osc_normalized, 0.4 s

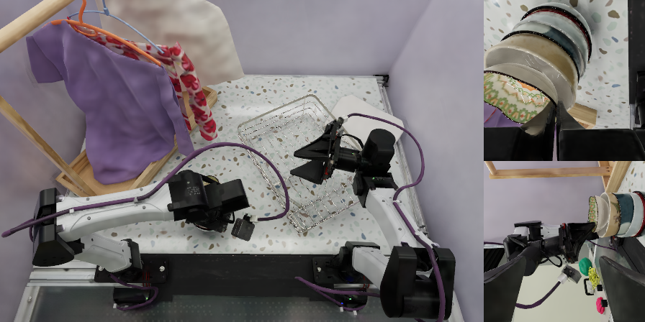R 218 -138 264, 27 96 -5, -3 -4 -100, 86. L 123 100 175, 27 -8 -96, -90 33 -28, 3. Camera -164 0 952, 48 0 -87, 0 -100 0

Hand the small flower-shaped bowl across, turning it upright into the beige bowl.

[0.000, 0.000, 0.000, 0.000, 0.000, 0.000, -1.00, 0.000, 0.000, -0.064, 0.003, 0.003, 0.003, 1.00]
